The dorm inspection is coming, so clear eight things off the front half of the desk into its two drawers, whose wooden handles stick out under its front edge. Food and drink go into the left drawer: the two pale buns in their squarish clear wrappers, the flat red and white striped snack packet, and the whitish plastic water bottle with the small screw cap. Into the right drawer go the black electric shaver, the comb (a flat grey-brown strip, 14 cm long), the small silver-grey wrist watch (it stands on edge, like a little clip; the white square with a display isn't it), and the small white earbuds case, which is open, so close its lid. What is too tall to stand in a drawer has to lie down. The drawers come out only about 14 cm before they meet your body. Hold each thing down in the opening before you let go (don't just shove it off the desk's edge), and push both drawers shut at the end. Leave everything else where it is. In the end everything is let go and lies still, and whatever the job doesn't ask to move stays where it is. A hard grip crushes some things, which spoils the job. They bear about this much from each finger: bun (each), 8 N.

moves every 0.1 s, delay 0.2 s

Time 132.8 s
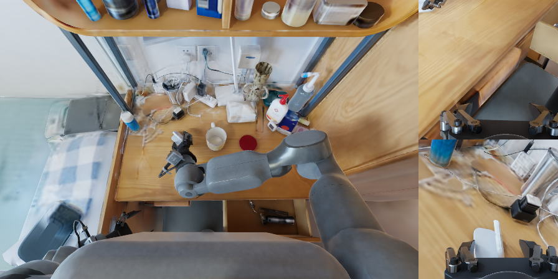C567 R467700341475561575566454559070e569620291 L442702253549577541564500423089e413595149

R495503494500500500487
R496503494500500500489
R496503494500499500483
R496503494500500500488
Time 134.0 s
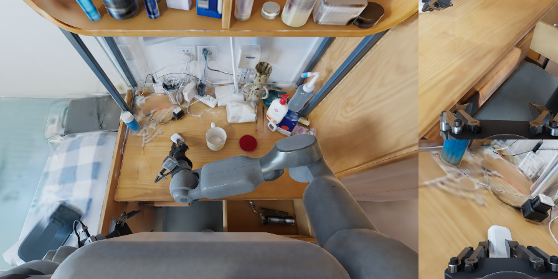C567 R463703337475561575566453559025e565623290 L442702253549577541564500423089e413595149

R500502498
R500502498
R500502499
R501502499
R504499501499500500521
R506496504499500500521
R507490507500501500540
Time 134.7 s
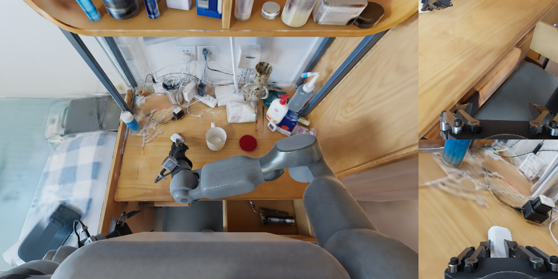C567 R463703337474561575565454560026e565623290 L442702253549577541564500423089e413595149

R504484508501501500530
R501487507496501504519
R500491506490501509505
R503492509488502511500
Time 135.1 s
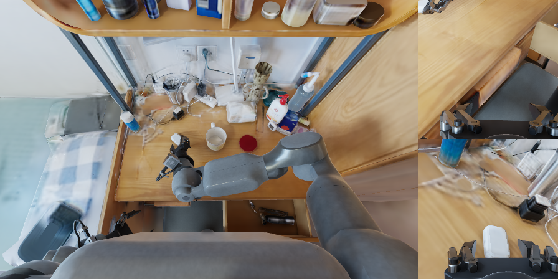C567 R464701337474563573566456561067e568621291 L442702253549577541564500423089e413595149

R504492510489502511500
R504493510489502510500
R504493509488502510500
R503492510488502511500
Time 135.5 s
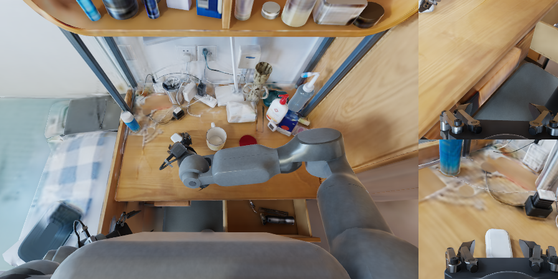C567 R464700337465571561571478567069e576617291 L442702253549577541564500423089e413595149

R504493511489502510500
R505495510494502506500
R504496510
R501497505
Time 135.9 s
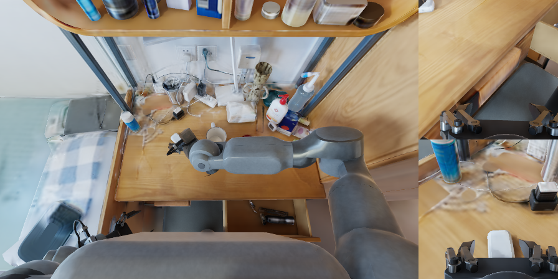C567 R464699339455575549573500568069e584614291 L442702253549577541564500423089e413595149

R500497504
R500497503
R500497503
R500498503
R500498502
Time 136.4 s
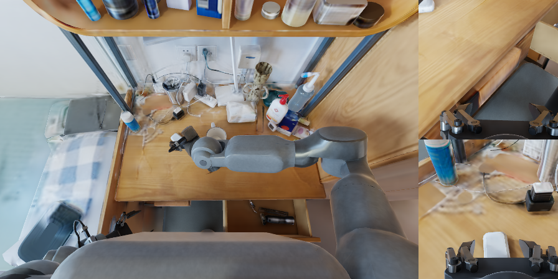C567 R464699340455575549574501568069e585614291 L442702253549577541564500423089e413595149

hold
hold
hold
hold
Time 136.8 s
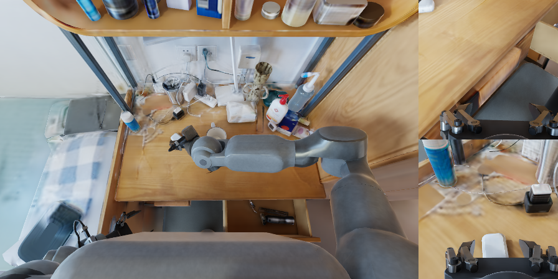C567 R465699340455574549574500567069e585614291 L442702253549577541564500423089e413595149

R499510498501496499500
R497521496501493499500
R500523496500495499500
R501516498
R500509497500500499494
R499505497500500500494
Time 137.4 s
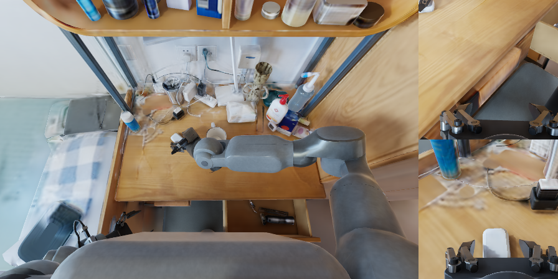C567 R464704340452574548570499572069e584614291 L442702253549577541564500423089e413595149

R499503497500499500487
R500503497499499500487
R501503498499500499487
R502503499500500499487
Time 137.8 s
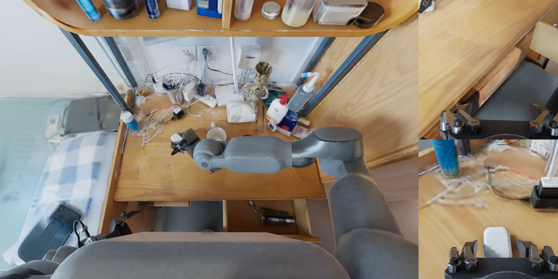C567 R463705340452574548570499572059e584614291 L442702253549577541564500423089e413595149

R500501499500500500487
R500501499500500500487
R500501498499500500487
R500501499499500500487
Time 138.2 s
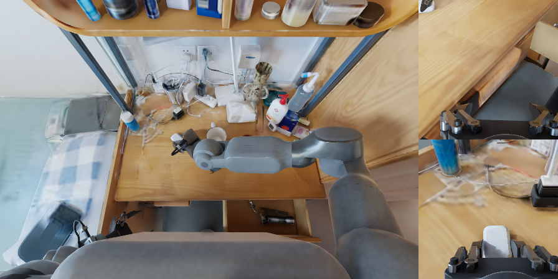C567 R464705340453574548570498572042e583614291 L442702253549577541564500423089e413595149

R500501499500500500494
R500501499500500500494
R500492499500500500494
R500483499500500500504
